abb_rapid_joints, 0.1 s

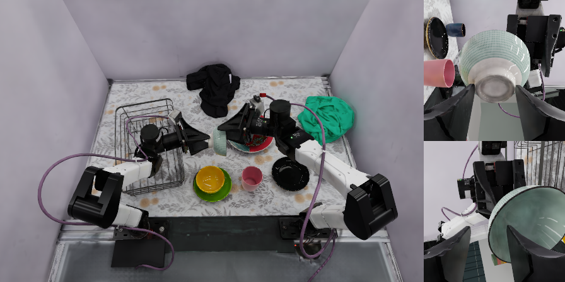R joints 29 74 52 8 -40 77, 258 -3 284, 33 92 -21, -1 -22 -97, 47. L joints -18 80 28 52 54 -90, 255 55 230, 32 -95 0, 0 0 100, 52. Camera -181 17 960, 51 2 -86, 0 -100 -3
T_ROB_R: MoveAbsJ [28.9,74.5,51.7,7.6,-40.2,76.8], vmax, fine, tool0;
T_ROB_R: g_MoveTo 46.9;
T_ROB_L: MoveAbsJ [-18.3,80.2,28.2,51.9,54.0,-90.0], vmax, fine, tool0;
T_ROB_L: g_MoveTo 52.4;

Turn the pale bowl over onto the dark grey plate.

T_ROB_R: g_MoveTo 5.2;
T_ROB_L: g_MoveTo 11.4;
